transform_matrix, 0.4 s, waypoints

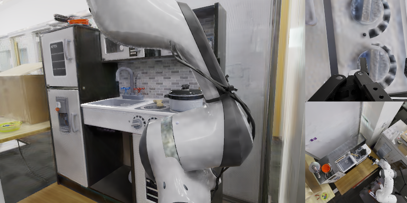R 652 -237 -44, 92 38 8, -4 -11 99, 49. Camera 114 -472 145, 81 56 -16, 56 -83 -4
matrix: -0.383 -0.042 0.923 0.652 0.920 -0.110 0.377 -0.237 0.086 0.993 0.081 -0.044; gripper: 0.049

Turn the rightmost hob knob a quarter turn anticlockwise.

matrix: -0.370 0.003 0.929 0.651 0.924 -0.104 0.368 -0.235 0.098 0.995 0.035 -0.058; gripper: 0.048
